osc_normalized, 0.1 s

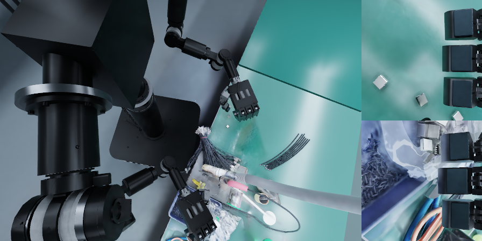R 376 -485 44, -6 -31 -95, -3 95 -31, 23, tips -111 -67 129, -96 -96 125, -72 -114 126, -50 -133 118. L 463 57 68, 0 12 -99, 92 -38 -5, 23, tips -112 69 128, -96 96 125, -73 116 125, -50 133 117. Base. Camera 253 -321 920, -6 31 -95, 98 19 0

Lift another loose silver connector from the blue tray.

[-0.004, -0.017, -0.030, -0.019, 0.012, 0.011, 0.59, 0.000, 0.000, 0.000, 0.000, 0.000, 0.000, 0.000, 0.000, 0.000, 0.000, 0.000, 0.000, 0.000, 0.000, 0.000, 0.000, 0.000, 0.000, 0.61, 0.000, 0.000, 0.000, 0.000, 0.000, 0.000, 0.000, 0.000, 0.000, 0.000, 0.000, 0.000, 0.000, 0.000, 0.000]
